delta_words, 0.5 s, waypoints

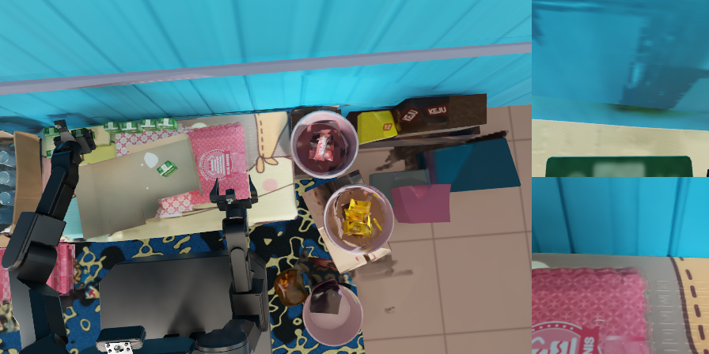R -109 1206 97, -8 34 94, 100 -3 9, 99. L -663 1321 269, -12 74 66, 98 0 18, 71. Camera 1377, -1 100 9, 100 1 0

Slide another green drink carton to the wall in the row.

L left 1 up 1 away 1 tipaway 0 close 13
